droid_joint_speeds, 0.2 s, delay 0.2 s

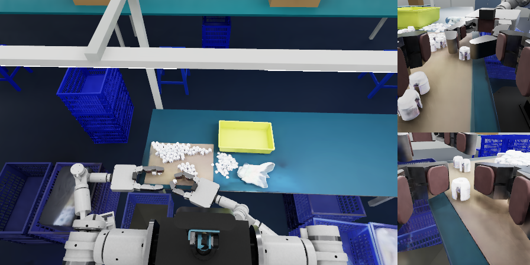R joints 96 -91 37 89 51 -16 133, 425 196 29, 42 90 -14, 90 -43 -4, 23. L joints -98 -71 71 -78 -98 107 90, 415 258 60, 7 -99 -11, -100 -7 -2, 100. Camera -89 2 1332, 55 3 -83, 4 -100 -1

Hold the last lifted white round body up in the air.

[0.02, 0.01, 0.00, 0.00, 0.02, 0.00, 0.00, 0.75, 0.00, 0.00, 0.00, 0.00, 0.00, 0.00, 0.00, 0.01]
